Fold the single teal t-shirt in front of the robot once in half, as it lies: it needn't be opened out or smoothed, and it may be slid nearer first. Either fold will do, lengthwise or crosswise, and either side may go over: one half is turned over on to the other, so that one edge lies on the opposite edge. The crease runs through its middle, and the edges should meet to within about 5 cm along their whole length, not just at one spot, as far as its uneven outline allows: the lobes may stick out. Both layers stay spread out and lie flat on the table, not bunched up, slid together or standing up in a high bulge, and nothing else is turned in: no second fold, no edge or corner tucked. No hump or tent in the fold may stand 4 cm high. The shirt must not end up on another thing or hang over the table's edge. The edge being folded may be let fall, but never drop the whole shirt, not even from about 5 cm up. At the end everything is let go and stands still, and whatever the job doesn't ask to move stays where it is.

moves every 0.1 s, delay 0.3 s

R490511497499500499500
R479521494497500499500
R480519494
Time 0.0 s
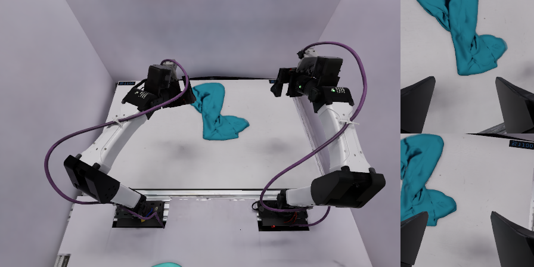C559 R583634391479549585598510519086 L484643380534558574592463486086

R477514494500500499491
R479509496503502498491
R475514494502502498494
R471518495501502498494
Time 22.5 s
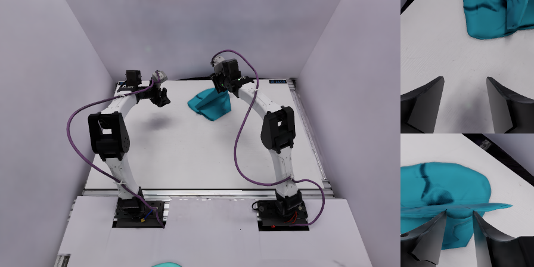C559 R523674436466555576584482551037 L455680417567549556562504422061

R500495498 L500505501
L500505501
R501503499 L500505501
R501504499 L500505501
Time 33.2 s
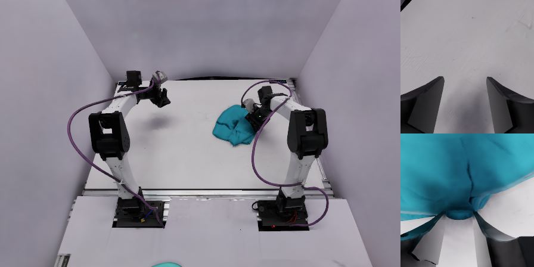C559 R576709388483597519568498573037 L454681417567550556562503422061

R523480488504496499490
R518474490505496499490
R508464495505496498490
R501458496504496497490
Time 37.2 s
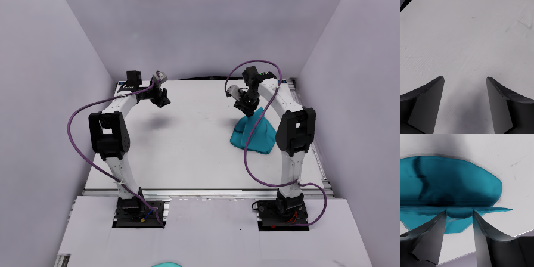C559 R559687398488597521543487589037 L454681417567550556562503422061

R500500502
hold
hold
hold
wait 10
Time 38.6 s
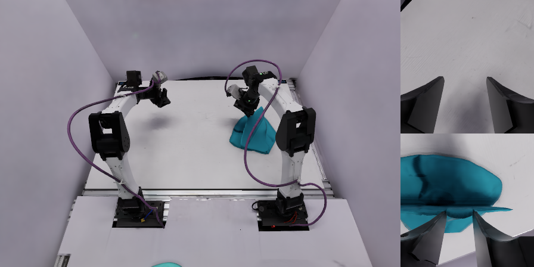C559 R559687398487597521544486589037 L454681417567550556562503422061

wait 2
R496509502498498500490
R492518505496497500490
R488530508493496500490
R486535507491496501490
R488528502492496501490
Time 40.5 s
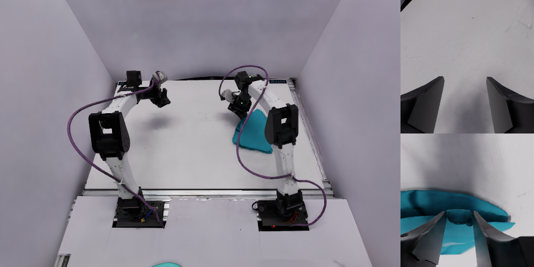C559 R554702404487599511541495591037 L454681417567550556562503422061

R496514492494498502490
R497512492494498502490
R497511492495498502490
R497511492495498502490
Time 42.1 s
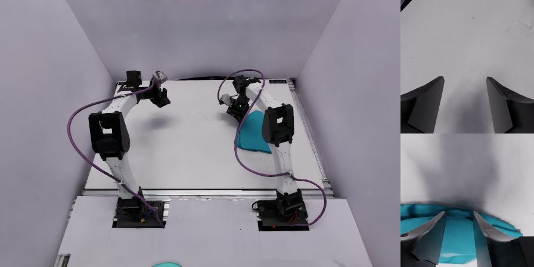C559 R553708402485599503538503592037 L454681417567550556562503422061

R501496501
R501496501
R501497501
R500497501
R501497501
R501497501
R501497500
R500497500
R501497501501500500526
R501497500501500500526
R501497500501500500525
R501497500
R501497500
R501498500
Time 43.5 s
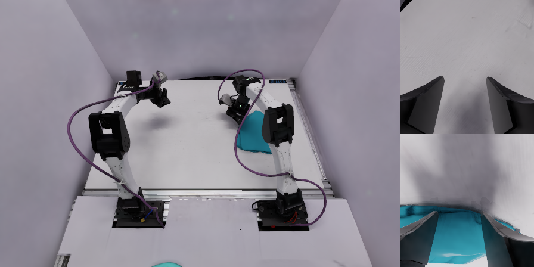C559 R553708402485599503539503592061 L454681417567550556562503422061

hold
R501486500
R502471500
R504450499504504505500
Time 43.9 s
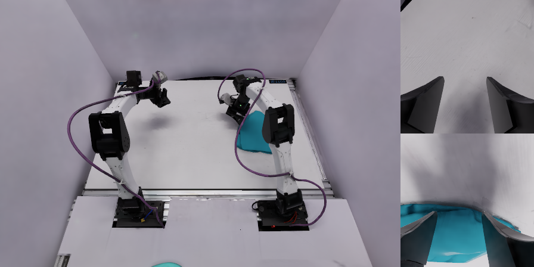C559 R553707402485599504539502592062 L454681417567550556562503422061

R505436500508509511500
R511433493509513515517
R514432491509516518517
R516442489509516519520
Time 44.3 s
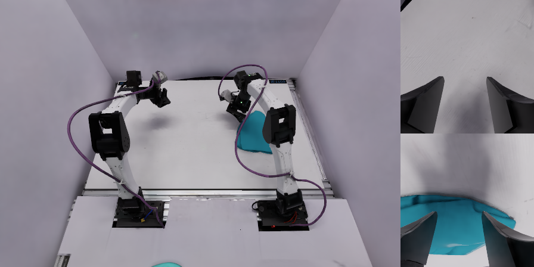C559 R553699402484598506540501592062 L454681417567550556562503422061

R515451491509515520509
R512464493508513518506
R511470498508511517500
R504483504506507512500
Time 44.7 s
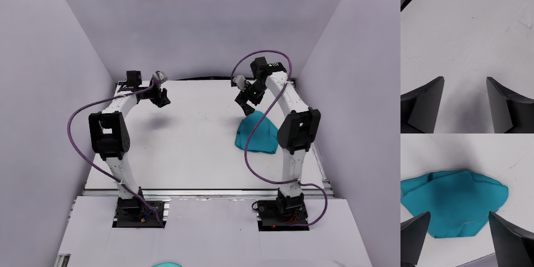C559 R559676398471594520553498585083 L454681417567550556562503422061

R499494508504504508500
R495502510502501505500
R495506510501501504500
R496506509501500503500
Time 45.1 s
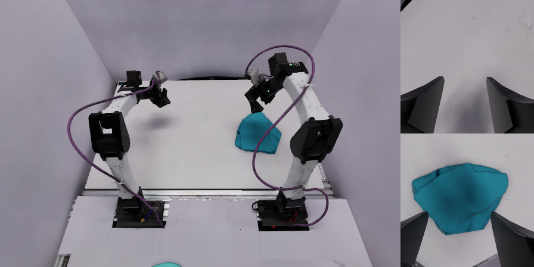C559 R564666394463588530562500578086 L454681417567550556562503422061

R496506509501500503500
R497505509
R498505507
R500506505
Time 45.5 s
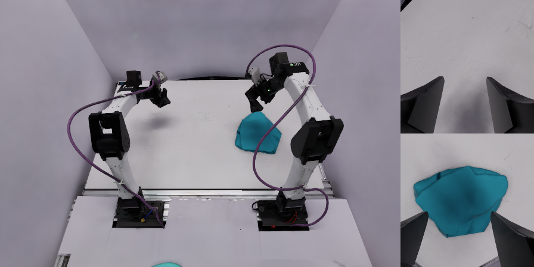C559 R563665394461587531563501578086 L454681417567550556562503422061

R501507503
R501505502
R501502501
hold
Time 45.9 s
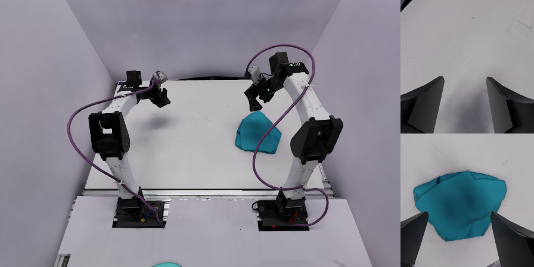C559 R562666396459586532562501578086 L454681417567550556562503422061

hold
hold
hold
hold
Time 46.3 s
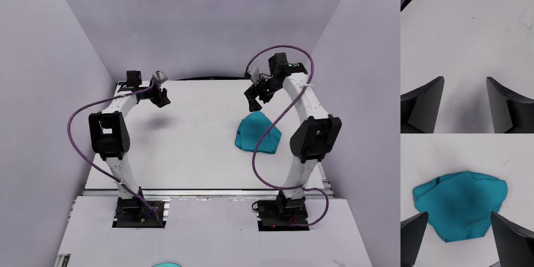C559 R562667396459586531562501578086 L454681417567550556562503422061

hold
hold
hold
hold
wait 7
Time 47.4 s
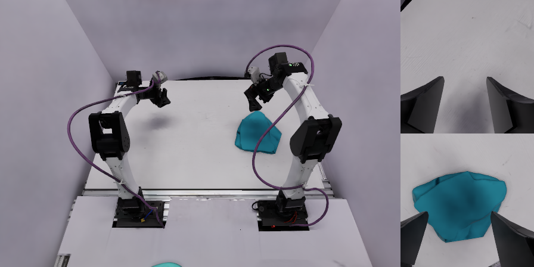C559 R562666396459586531562501578086 L454681417567550556562503422061

done
